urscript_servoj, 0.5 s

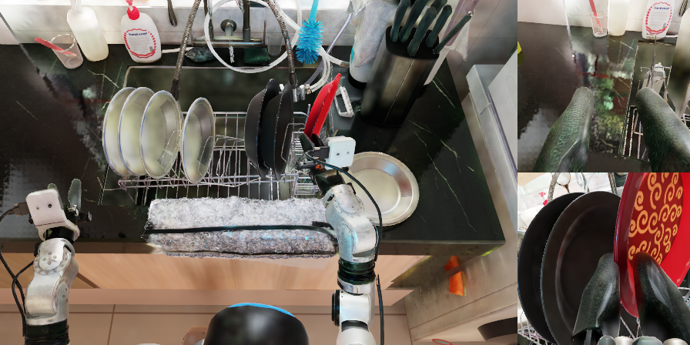R joints -50 -13 -3 1 33 51 -2, 457 -54 183, 91 40 -8, 38 -90 -23, 8. L joints 16 56 41 -17 -65 36 12, 300 412 152, 91 36 -19, 36 -93 -3, 30. Camera -5 -7 864, 48 6 -88, 13 -99 1
servoj([-0.8750, -0.2187, -0.0480, 0.0115, 0.5834, 0.8869, -0.0416]) # right
rq_move(228) # right
servoj([0.2719, 0.9776, 0.7169, -0.2964, -1.1276, 0.6340, 0.2113]) # left
rq_move(156) # left

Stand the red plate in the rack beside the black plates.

servoj([-0.8782, -0.2122, -0.0380, 0.0105, 0.5967, 0.8899, -0.0304]) # right
rq_move(255) # right
rq_move(153) # left
